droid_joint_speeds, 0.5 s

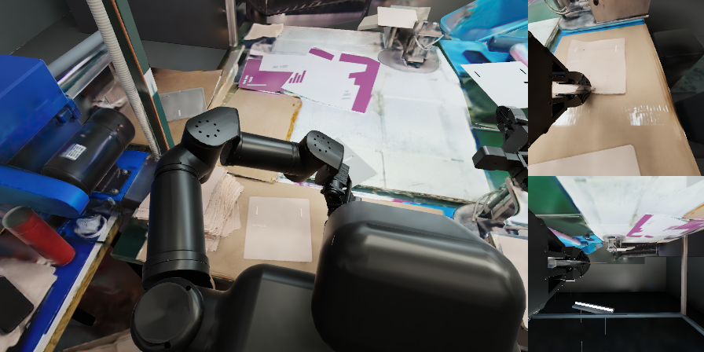R joints -130 -70 144 -107 -15 22 -23, 656 -371 308, 99 13 0, 0 0 100, 2. L joints 84 157 66 -92 -11 -24 -40, 389 -70 20, -4 -41 -91, 8 91 -41, 9. Camera -64 100 802, 61 13 -78, 21 -98 0

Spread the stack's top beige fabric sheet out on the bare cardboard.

[0.00, 0.00, 0.00, 0.00, 0.00, 0.00, 0.00, 1.00, 0.00, 0.00, 0.00, -0.01, -0.01, 0.00, 0.00, 0.64]
